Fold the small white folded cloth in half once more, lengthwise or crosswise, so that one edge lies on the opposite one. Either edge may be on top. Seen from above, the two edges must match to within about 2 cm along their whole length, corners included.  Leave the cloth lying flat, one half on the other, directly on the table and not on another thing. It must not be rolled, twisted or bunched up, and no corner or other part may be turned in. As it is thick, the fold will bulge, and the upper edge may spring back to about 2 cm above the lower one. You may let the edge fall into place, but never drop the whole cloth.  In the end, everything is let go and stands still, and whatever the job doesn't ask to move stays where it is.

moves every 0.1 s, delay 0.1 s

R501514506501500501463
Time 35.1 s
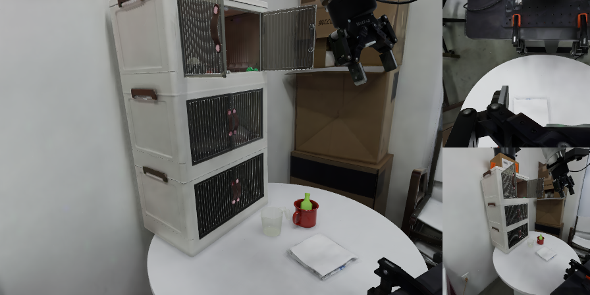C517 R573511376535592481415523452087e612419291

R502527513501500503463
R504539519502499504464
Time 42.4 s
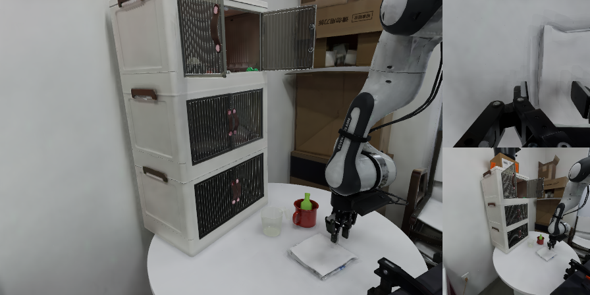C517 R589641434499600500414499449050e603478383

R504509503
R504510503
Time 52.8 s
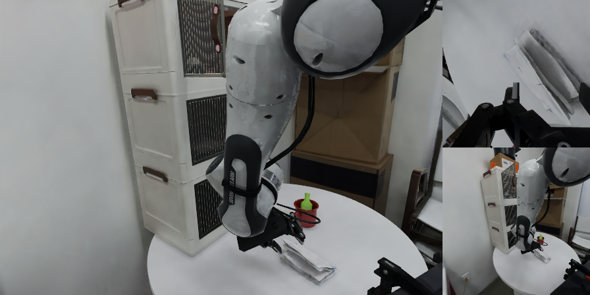C517 R544625408558580512420555524066e532481328

R509499504503525520500
R508499504503525520500
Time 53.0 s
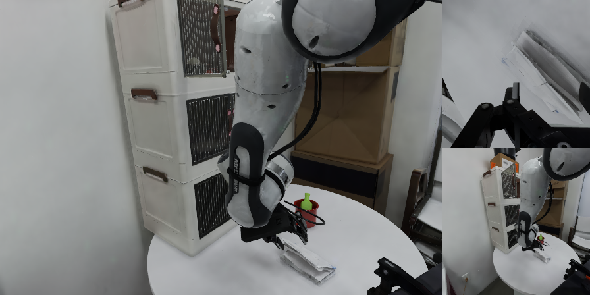C517 R546625409552585508418547534066e535478332

R507499504502525520500
R502498502501519515500
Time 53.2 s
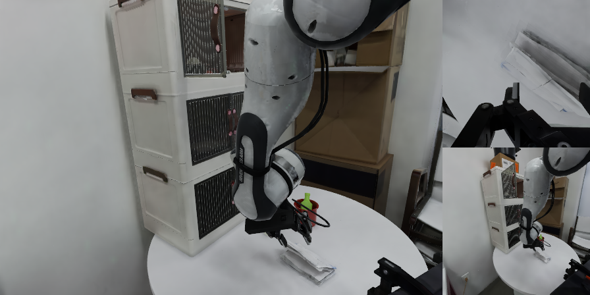C517 R548625410547588505419541541066e536476335

R500498502501518515500
R498497502501518515500
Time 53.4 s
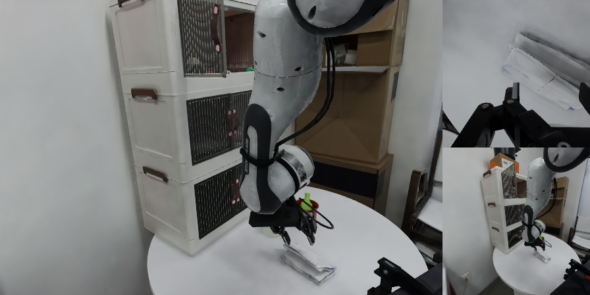C517 R551625411539592502421532552066e540473340

R496498502501516513500
R498498503501517515500
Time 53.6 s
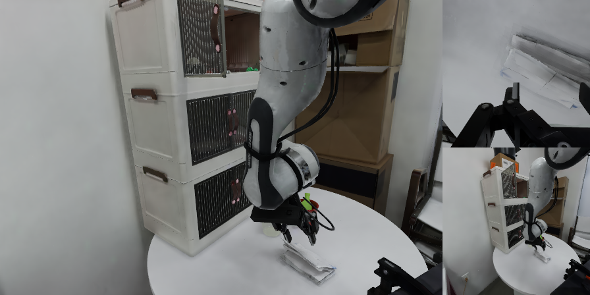C517 R551625412534594501423527558066e542471343

R498498504501519517500
R497497504502521519500
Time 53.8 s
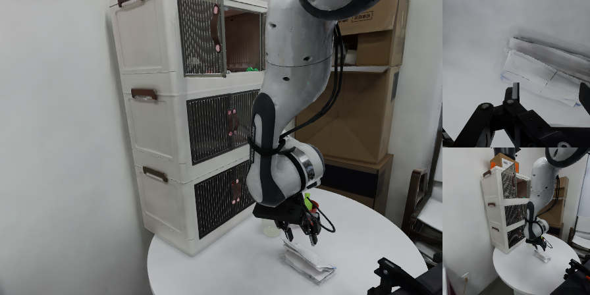C517 R552625412528596500427522564066e545469346

R498495505502522520500
R496493506502522520500
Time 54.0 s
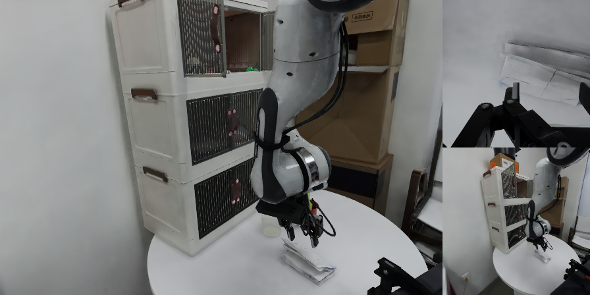C517 R553626412520598500432514572066e549467350

R495491505502522521500
R493491505501516516500
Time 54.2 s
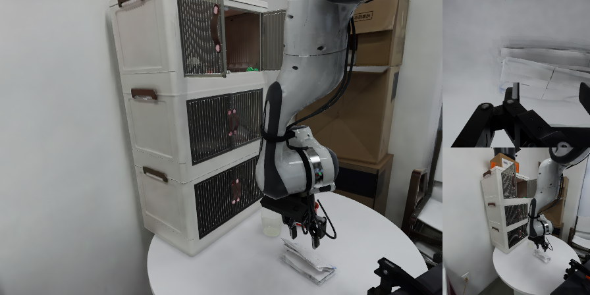C517 R554626412512599500439507579066e554465355

R493492505500510511500
R492493505499506506500
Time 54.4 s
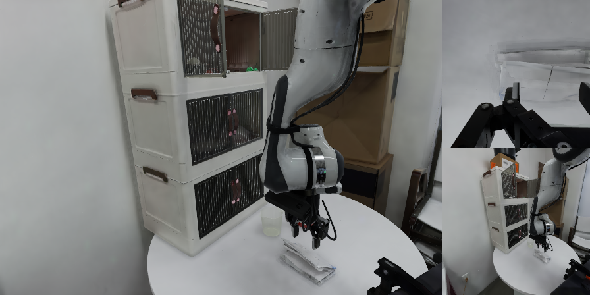C517 R554625412505600500444502583066e560463359

R490495504500503504500
R488497503500503503500
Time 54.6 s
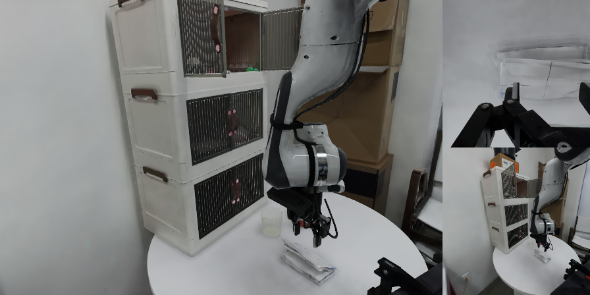C517 R554625413503600500446501584066e562462360

R490497503500503503500
R492497504500502503500
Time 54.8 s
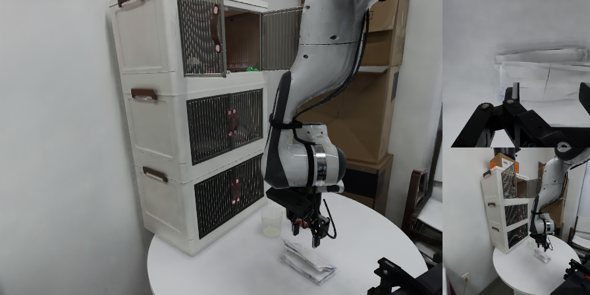C517 R553625412502600500447501585066e562462360

R495498505
R497499505
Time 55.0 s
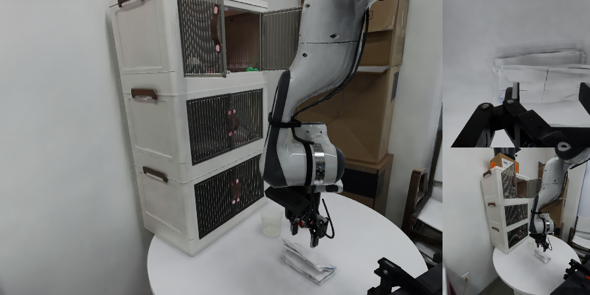C517 R552624412501600500448500585066e562462360

R499501504
R500502503
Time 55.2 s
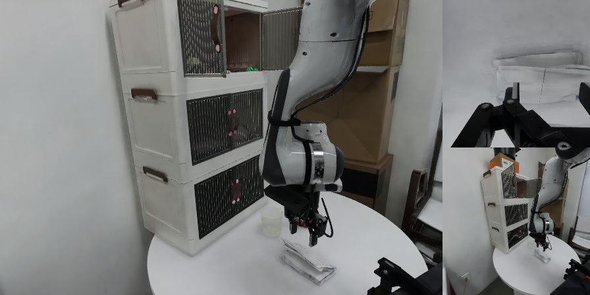C517 R552623412501600501448500585066e562461360

R500502502
R499502501
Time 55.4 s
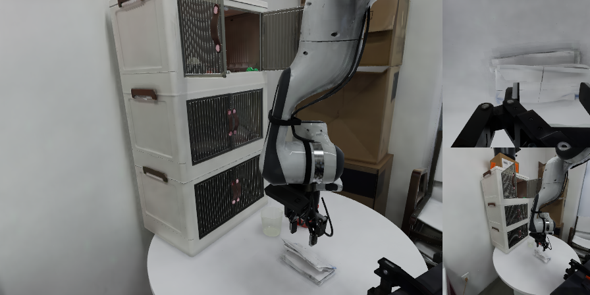C517 R552623413500600501448500585066e563461360

R499502500
R499502499
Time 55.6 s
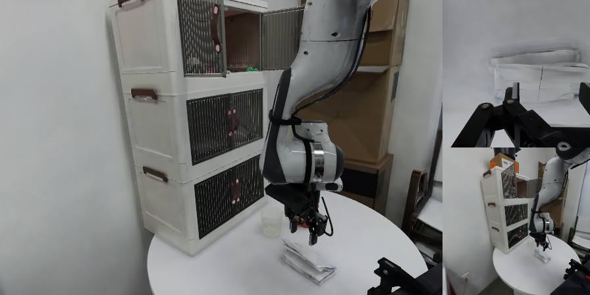C517 R552623414500600501448499585066e563461360

R499502499
R500502499
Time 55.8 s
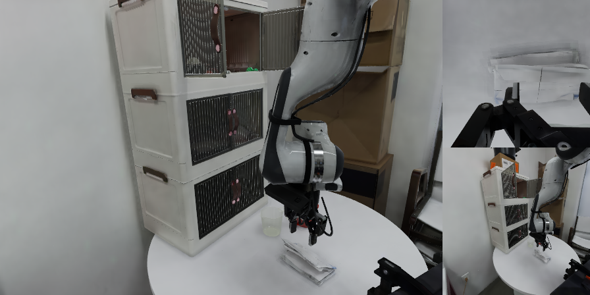C517 R552623413500600501448499585066e563461360

R500502500
R500502500
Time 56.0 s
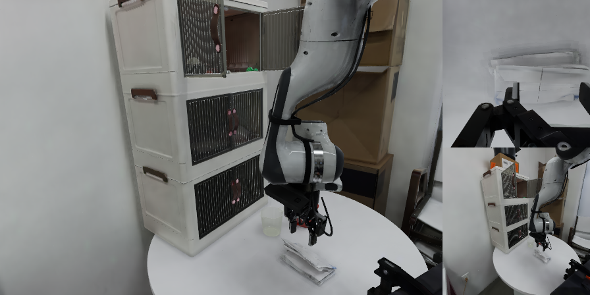C517 R552623413500600500448500585066e563461360

R501502500
R501502501
R500516500
R500530500
